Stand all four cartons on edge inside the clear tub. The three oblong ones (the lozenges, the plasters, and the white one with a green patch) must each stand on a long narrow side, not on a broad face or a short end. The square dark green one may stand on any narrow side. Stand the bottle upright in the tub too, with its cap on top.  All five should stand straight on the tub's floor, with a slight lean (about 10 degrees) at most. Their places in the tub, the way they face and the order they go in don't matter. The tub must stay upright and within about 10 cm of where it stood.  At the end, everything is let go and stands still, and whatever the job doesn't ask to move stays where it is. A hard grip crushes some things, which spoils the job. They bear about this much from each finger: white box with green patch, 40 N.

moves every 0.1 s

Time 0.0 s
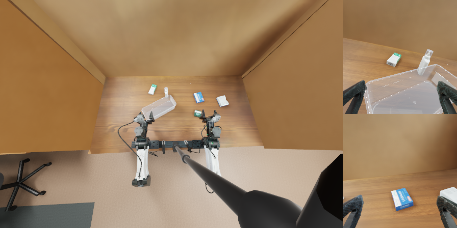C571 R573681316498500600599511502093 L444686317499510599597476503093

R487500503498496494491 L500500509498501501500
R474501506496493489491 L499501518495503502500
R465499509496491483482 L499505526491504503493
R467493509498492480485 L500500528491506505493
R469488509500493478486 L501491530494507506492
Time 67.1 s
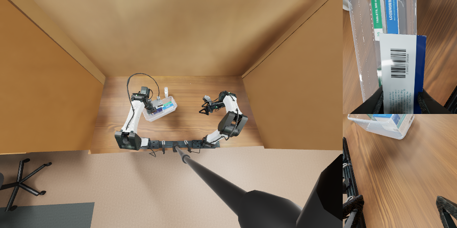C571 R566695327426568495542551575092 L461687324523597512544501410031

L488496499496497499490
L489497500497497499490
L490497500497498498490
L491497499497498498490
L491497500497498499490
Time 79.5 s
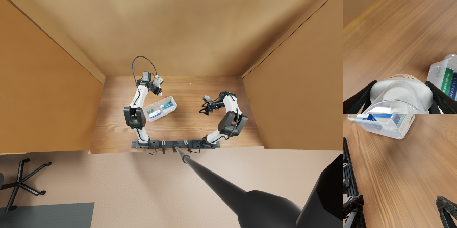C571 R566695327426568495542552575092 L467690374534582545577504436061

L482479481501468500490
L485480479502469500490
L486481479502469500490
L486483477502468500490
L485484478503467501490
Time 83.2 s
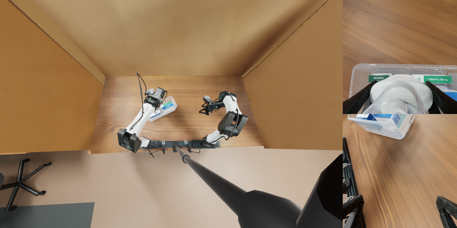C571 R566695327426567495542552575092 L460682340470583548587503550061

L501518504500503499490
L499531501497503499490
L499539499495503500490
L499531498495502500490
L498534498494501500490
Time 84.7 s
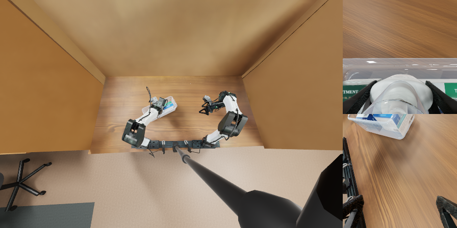C571 R566695327426567495542552575092 L461713340471583549588502548061

L498502497498500501490
L498501498498499501514
L498501498499499500512
L498501499499499500508
L498501499
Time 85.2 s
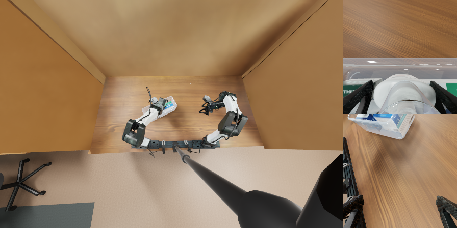C571 R566695327426567495542552575092 L460713339471583548588503548073

L498501499
L498501499
L502490503501500499500
L506478507503500498500
L508469506504500498507
L509462505505500497507
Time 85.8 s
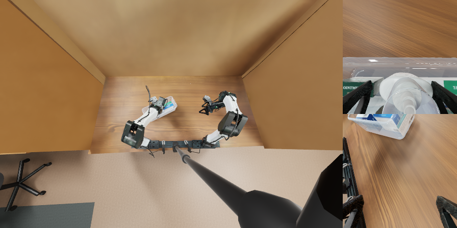C571 R566695327426567495542552575092 L460709338470583547587504549078

L510458500504500498500
L511455498504500498500
L508457494503500498500
L505460490503500498500
L498465485502500499500
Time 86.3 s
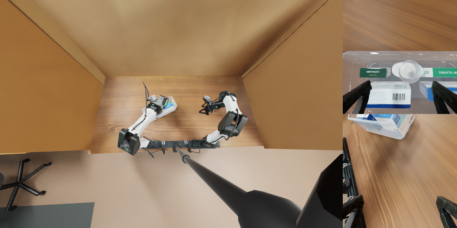C571 R566695327426567495542552575092 L461694332470583546587505549079

L495468482
L492469481502500499500
L491468482
L496477492
L501485500503501498500
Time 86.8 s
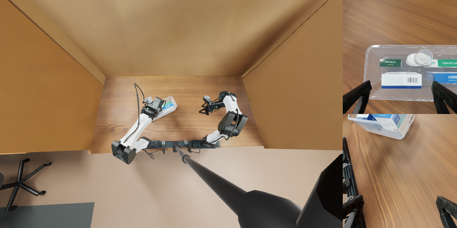C571 R566695327426567495542552575092 L457685324470583547587504549079

L502493504
L503495504
L503495504
L503495504
L502497503
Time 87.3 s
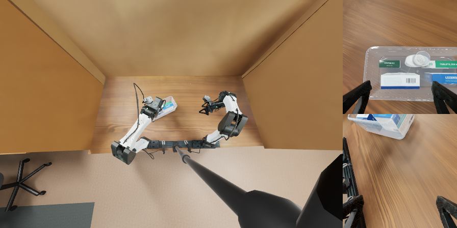C571 R566695327426567495542552575092 L457683324470583548587503549079

L502499502
hold
L501502501
L501502500
L501502500
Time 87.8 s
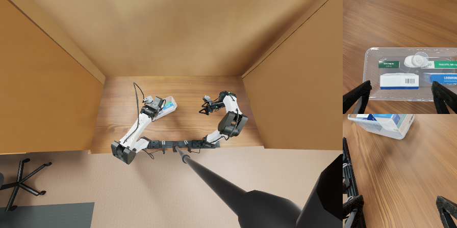C571 R566695327426567495542552575092 L457683325471583548587503549079

hold
hold
hold
hold
hold
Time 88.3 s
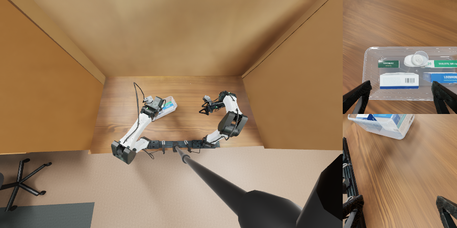C571 R566695327426567495542552575092 L457683325471583548588503548079

hold
hold
hold
hold
hold
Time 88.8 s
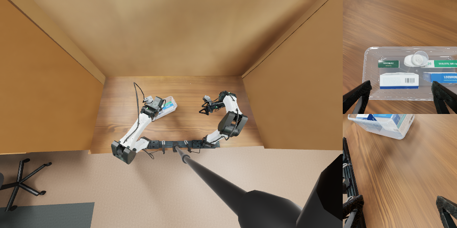C571 R566695327426567495542552574092 L457683325471583548588503548079

hold
hold
hold
hold
hold
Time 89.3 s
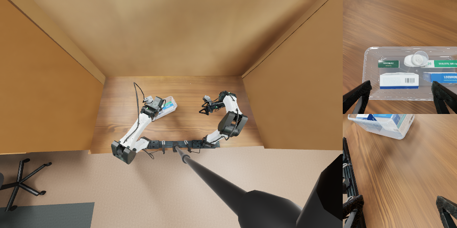C571 R566695327426567495542552574092 L457683325471583548588503548079

done
